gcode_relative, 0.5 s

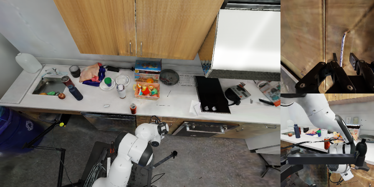R 644 -117 94, 76 13 -63, 60 20 77, 34. Camera 188 -96 1340, 49 18 -85, 36 -93 1

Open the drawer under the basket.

G91 G1 X3.6 Y0.1 Z-2.9 A0.0 B0.0 C0.0 S30.8
